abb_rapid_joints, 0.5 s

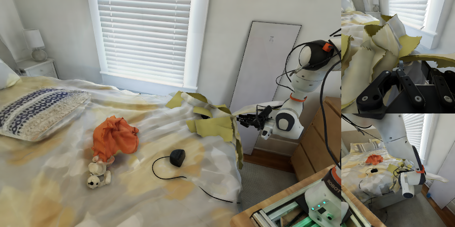R joints -26 59 -7 -111 126 103 9, 621 -175 49, 91 37 -20, 38 -92 3, 42. Camera -68 646 712, 75 -35 -56, -40 -91 4
MoveAbsJ [-26.1,59.1,-7.3,-111.3,125.6,103.4,9.1], vmax, fine, tool0;
g_MoveTo 42.4;

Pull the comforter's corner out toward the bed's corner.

MoveAbsJ [-23.6,62.3,-8.6,-105.7,125.0,106.5,6.4], vmax, fine, tool0;
g_MoveTo 42.6;
